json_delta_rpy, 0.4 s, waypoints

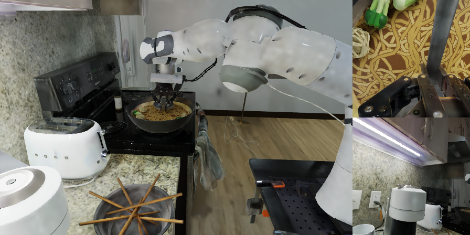R 571 -478 101, 6 7 -100, 100 7 7, 19. Camera 462 489 491, 4 -91 -41, -100 -5 0

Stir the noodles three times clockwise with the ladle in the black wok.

{"arm": {"position": {"x": -57.3, "y": 41.5, "z": 5.6}, "rotation": {"roll": 3.1, "pitch": 0.4, "yaw": 2.3}, "grip": 0.00}}
